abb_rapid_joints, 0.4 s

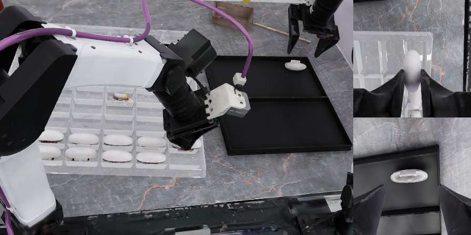R joints -6 141 133 -71 1 3, 488 -357 68, 19 -2 -98, -15 -99 -1, 76. L joints -52 88 57 -32 21 36, 176 14 86, -3 -56 -83, -100 5 0, 22. Camera -266 190 713, 61 -20 -77, -12 -98 16
T_ROB_R: MoveAbsJ [-6.2,141.3,133.4,-70.9,0.7,2.6], vmax, fine, tool0;
T_ROB_R: g_MoveTo 75.8;
T_ROB_L: MoveAbsJ [-51.8,88.5,57.3,-32.1,21.0,36.1], vmax, fine, tool0;
T_ROB_L: g_MoveTo 22.3;

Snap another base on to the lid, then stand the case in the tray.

T_ROB_R: MoveAbsJ [-6.1,141.2,133.3,-70.6,0.3,2.5], vmax, fine, tool0;
T_ROB_L: MoveAbsJ [-52.4,90.2,58.3,-32.8,21.3,36.5], vmax, fine, tool0;
T_ROB_L: g_MoveTo 0.0;
